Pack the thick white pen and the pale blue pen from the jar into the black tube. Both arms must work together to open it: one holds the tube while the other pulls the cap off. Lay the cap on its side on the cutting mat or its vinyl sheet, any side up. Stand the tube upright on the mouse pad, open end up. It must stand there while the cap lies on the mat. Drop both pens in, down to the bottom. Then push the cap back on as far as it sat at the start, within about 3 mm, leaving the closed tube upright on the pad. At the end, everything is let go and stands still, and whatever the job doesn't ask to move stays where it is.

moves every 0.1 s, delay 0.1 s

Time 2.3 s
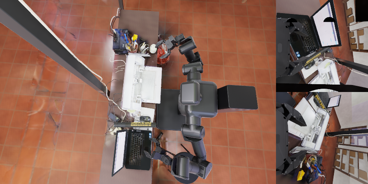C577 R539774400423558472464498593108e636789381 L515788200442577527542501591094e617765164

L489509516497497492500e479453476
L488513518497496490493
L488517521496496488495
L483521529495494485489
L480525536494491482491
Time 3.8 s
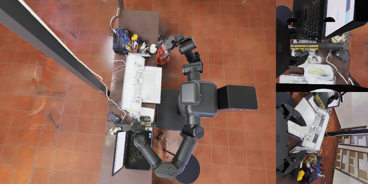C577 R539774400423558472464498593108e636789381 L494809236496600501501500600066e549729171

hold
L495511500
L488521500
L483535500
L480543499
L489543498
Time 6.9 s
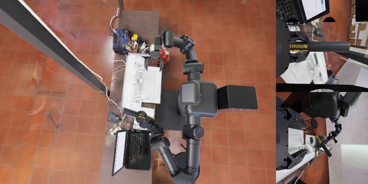C577 R530754338496539408400504506096e608767411 L498779262441566547548481586048e580735156

R494498436488494501490 L515473517510509518490
R495499436487495502493 L518478516510510518490
R496499435486497502491 L522484513510510517490
R496500434486498501493 L525488512510509516490
R497499437487497501491e477539464 L527494509510509516490
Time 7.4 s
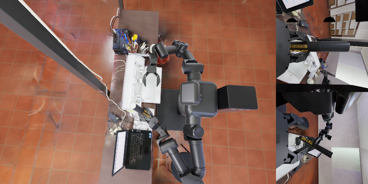C577 R525754305500516401400502501083e598775404 L507767269434533567568488572048e596740154

R496499439487498501494e479540458 L529497508510510516490
R498497450489499501494 L529505505510509515490
R500498462492498501500 L527509503510508515490
R500498481496499501500 L518526501506505508490
R500499494 L509537499503503503490
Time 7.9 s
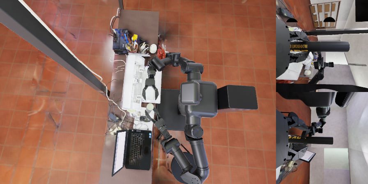C577 R524754284502501400400500498075e591788391 L520768273441502581581500559048e600743154

L503534499
L501528499
L500518499
L500514499
L499507500
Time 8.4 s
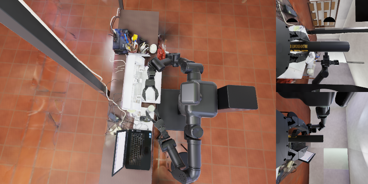C577 R524754284501501400400500499075e590789390 L521781272442500581581500558048e587744155

L499502500
L500502500
L500502500
L500502499
L500502499
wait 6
R499500489
R499500479
R501500471
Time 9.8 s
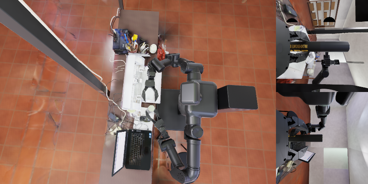C577 R523754280501501400400499499075e588790388 L521781273442500581581500558048e585744155

R501500467
R502500471500499499494
R502500477500499499494
R501500481500499500490
R501501482500499500493
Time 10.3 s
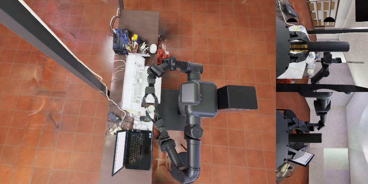C577 R523753267501500400400500499069e582792381 L521781273442500581581500558048e585744155

R501501489500500500460e496505488
R501501495500500499460e499504492
R501500499500500499460
R500501500500500499460
R500501500500500500460
